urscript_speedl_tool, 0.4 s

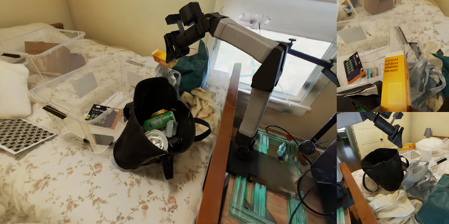R 32 286 730, -58 61 55, 68 0 73, 44. Camera 677, 4 63 77, 100 -6 0

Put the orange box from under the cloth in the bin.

speedl(in_tool([0.064, -0.086, 0.043, 0.13, 0.17, -0.11]), a=5)
rq_move(255)
